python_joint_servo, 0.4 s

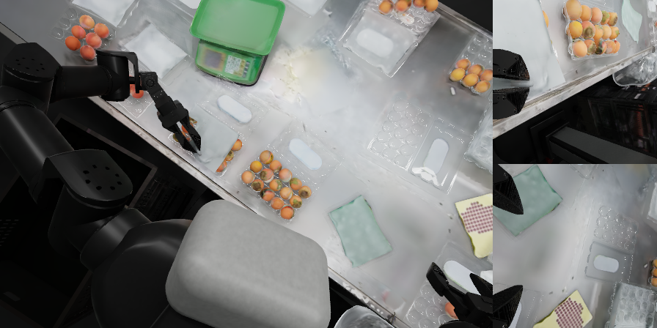R joints 8 -37 -27 -132 31 80 90, 377 -437 237, 52 24 -82, 40 -92 -1, 92. L joints -39 80 -87 -81 28 -44 -57, 222 305 81, -22 -75 -63, -96 28 -1, 8. Camera 146 31 1002, 15 12 -98, 63 -78 0
right.servo_j([0.133, -0.649, -0.466, -2.311, 0.541, 1.392, 1.578])
right.gripper.move(0.092)
left.servo_j([-0.686, 1.397, -1.511, -1.411, 0.488, -0.769, -0.998])
left.gripper.move(0.008)

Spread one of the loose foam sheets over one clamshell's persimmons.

left.servo_j([-0.677, 1.371, -1.516, -1.375, 0.480, -0.785, -0.990])
left.gripper.move(0.000)
